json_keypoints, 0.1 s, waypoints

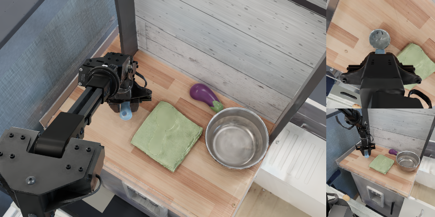R 309 126 46, 0 0 -100, 58 -82 0, 21. Camera 80 -108 778, 33 21 -92, 54 -84 0
{"arm": {"points": [308.7, 125.2, 165.8, 296.9, 142.4, 45.8, 320.6, 108.9, 45.7]}}

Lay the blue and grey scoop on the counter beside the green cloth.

{"arm": {"points": [297.9, 94.7, 162.2, 292.5, 106.6, 42.5, 299.6, 87.9, 42.0]}}
